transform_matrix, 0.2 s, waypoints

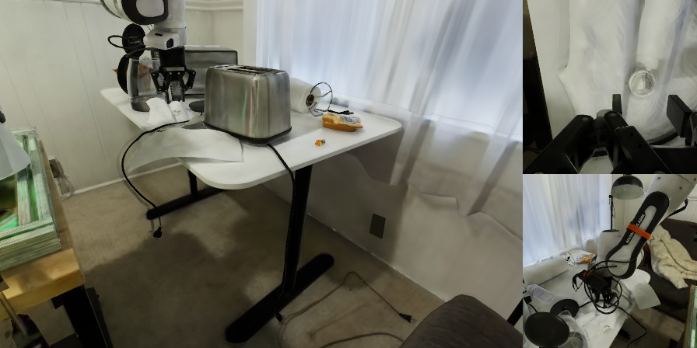R 462 208 76, 3 19 -98, 99 -15 0, 47. Camera 105 -653 279, 58 67 -47, 77 -64 3
matrix: 0.151 0.988 0.026 0.462 0.970 -0.153 0.189 0.208 0.190 -0.003 -0.982 0.076; gripper: 0.047

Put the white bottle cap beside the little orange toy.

matrix: 0.147 0.989 0.026 0.469 0.970 -0.150 0.192 0.219 0.194 -0.003 -0.981 0.037; gripper: 0.048
